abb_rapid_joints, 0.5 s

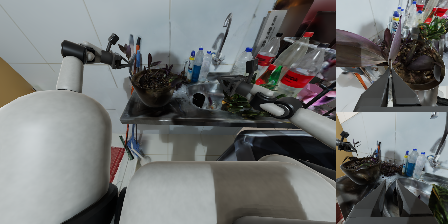R joints 41 88 59 -141 92 1 -7, 515 -201 206, 82 57 -1, 57 -82 0, 24. L joints -30 38 14 -98 11 45 -79, 640 273 222, 51 -73 -46, -82 -58 0, 4. Torso joints 687. Base. Camera 63 59 437, 70 0 -71, 0 -100 1
T_ROB_R: MoveAbsJ [40.8,88.4,58.9,-141.1,91.6,1.0,-6.6], vmax, fine, tool0;
T_ROB_R: g_MoveTo 24.2;
T_ROB_L: MoveAbsJ [-30.3,38.0,13.6,-98.3,10.7,44.6,-79.3], vmax, fine, tool0;
T_ROB_L: g_MoveTo 3.9;
Set_torso [687.2];
Set_base [0.0,0.0,0.0];

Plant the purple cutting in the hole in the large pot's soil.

T_ROB_R: g_MoveTo 25.1;
T_ROB_L: MoveAbsJ [-30.1,37.6,12.9,-101.8,11.0,46.8,-77.3], vmax, fine, tool0;
T_ROB_L: g_MoveTo 3.3;
